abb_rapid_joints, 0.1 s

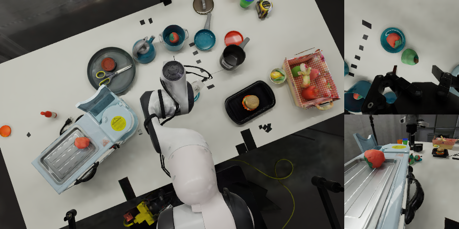R joints -9 33 -4 -103 3 137 -41, 639 -136 127, 0 -1 -100, -47 88 0, 88. Camera 462 -56 1141, 8 -3 -100, -39 -92 0
MoveAbsJ [-8.7,32.8,-3.6,-103.3,2.7,136.6,-41.2], vmax, fine, tool0;
g_MoveTo 88.4;

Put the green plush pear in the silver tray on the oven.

MoveAbsJ [-9.2,35.9,-3.2,-102.8,2.9,139.2,-41.4], vmax, fine, tool0;
